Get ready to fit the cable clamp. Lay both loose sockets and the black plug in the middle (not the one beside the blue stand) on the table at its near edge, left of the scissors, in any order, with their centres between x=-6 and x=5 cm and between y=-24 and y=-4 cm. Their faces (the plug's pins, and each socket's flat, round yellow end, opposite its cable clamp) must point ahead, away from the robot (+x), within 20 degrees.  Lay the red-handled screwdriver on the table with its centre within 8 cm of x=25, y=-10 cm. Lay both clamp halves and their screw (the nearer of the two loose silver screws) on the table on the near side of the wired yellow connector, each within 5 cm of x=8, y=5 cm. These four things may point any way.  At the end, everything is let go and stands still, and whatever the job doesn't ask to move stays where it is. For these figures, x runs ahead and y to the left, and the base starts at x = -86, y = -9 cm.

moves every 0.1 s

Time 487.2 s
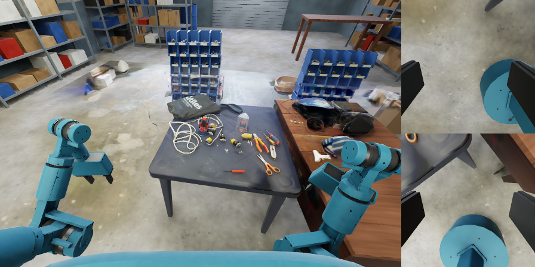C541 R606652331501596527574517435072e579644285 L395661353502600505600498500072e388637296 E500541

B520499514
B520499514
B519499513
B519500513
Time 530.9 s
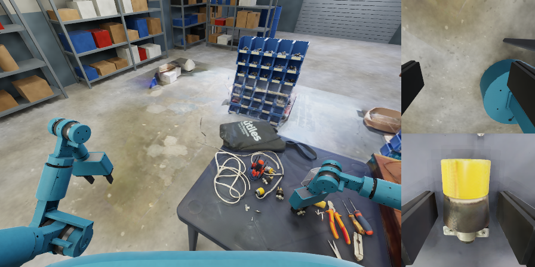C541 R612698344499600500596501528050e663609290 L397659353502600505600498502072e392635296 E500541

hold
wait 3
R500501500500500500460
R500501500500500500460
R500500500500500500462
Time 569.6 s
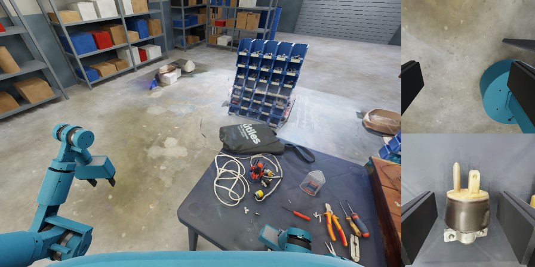C541 R573703308510598518584501446050e627650259 L396665356502600505600498501072e389637296 E500541

hold
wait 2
R500478500
R500457500
R502450491
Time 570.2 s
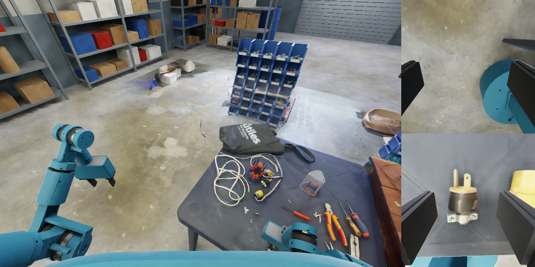C541 R574692307511598518584500446050e621651258 L396665356502600505600498501072e389637296 E500541

R507450479
R511453472e332525392
R507458462497503502500e306486397
R512472458495504501500e348458414
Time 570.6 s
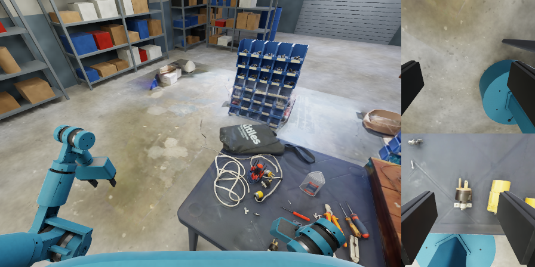C541 R577671301510596525585504448050e586652234 L398662355503600505600497499072e390634294 E500541

R512490456492504499500e403462441 L500498499
R504502470493503500500e459480474
R499501493 L500504501
L500505500
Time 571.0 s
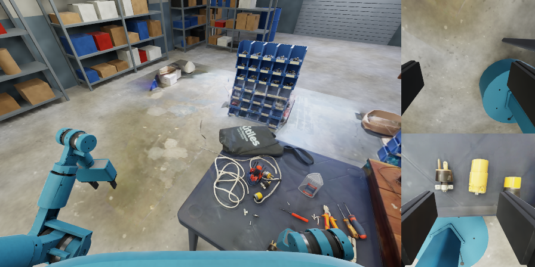C541 R581673295511598518584500446050e568646224 L399664355502600505600498501072e392634293 E500541

L500504500
L500502500
hold
hold
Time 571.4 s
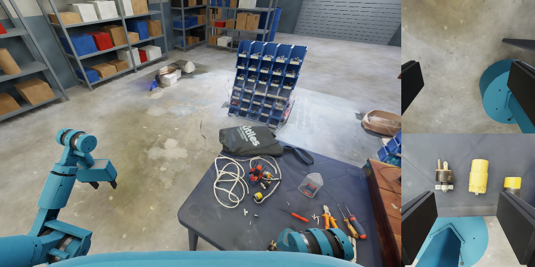C541 R581673295511598518584500446050e568646224 L399665355502600505600498501072e392634293 E500541

hold
hold
hold
hold
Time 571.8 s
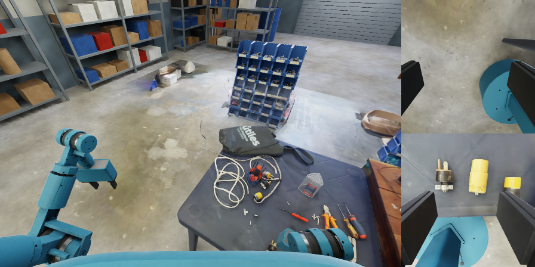C541 R581673295511598518584500446050e568646224 L399665355502600505600498501072e392635293 E500541

hold
hold
hold
hold
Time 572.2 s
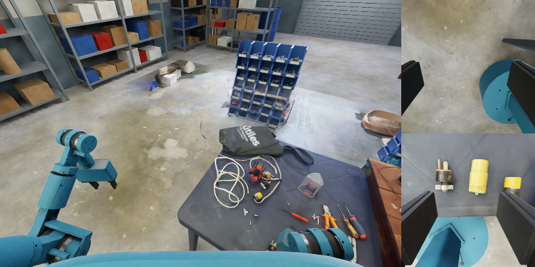C541 R581673295511598518584500446050e568646224 L399665355502600505600498501072e392635293 E500541

hold
hold
hold
hold
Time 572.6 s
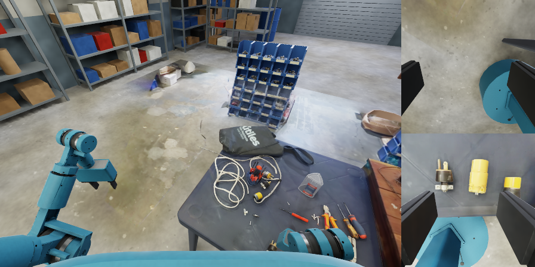C541 R581673295511598518584500446050e568646224 L399665355502600505600498501072e392635293 E500541

done
